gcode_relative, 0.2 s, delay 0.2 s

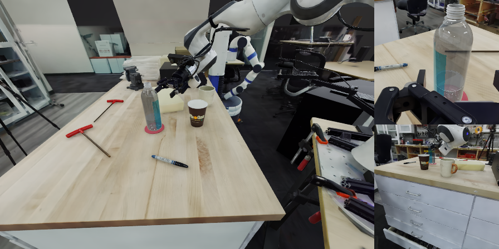R 740 142 142, 1 96 -27, 100 -1 0, 88. Camera 329 550 364, 47 -68 -56, -83 -56 -1

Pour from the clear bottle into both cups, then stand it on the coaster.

M2
